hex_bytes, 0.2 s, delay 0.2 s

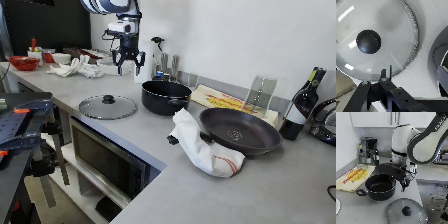R -147 190 727, 1 100 2, 91 -2 41, 69. Camera 352, 6 43 90, 99 -13 0

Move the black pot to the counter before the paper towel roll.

7E69058A27FD7FF878386
